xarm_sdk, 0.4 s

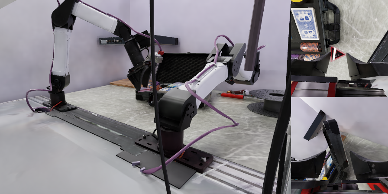R 642 -174 134, 47 88 9, 59 -24 -77, 86. L 252 14 90, 11 -46 -88, -97 -22 0, 60. Camera -373 -551 264, 73 64 -26, 66 -75 -1
right.set_servo_cartesian([641.5, -174.3, 134.0, -83.6, -39.5, -32.2])
right.set_gripper_position(844)
left.set_servo_cartesian([252.3, 14.2, 90.1, -180.0, -28.1, -77.2])
left.set_gripper_position(589)

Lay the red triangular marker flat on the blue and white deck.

right.set_servo_cartesian([641.7, -174.3, 134.1, -83.6, -39.5, -32.3])
right.set_gripper_position(850)
left.set_servo_cartesian([305.6, -15.7, 105.0, -180.9, -29.1, -77.0])
left.set_gripper_position(474)
